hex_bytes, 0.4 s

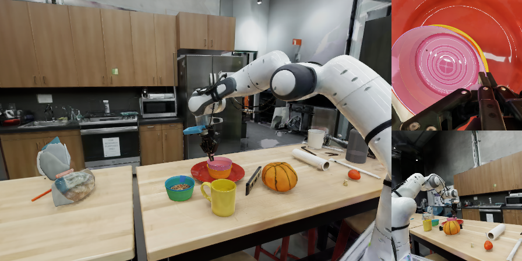R 73 379 945, 16 96 -21, -58 27 77, 2. Camera 451, 0 24 97, 100 1 0

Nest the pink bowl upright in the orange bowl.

7FE7FD801800800800FEB
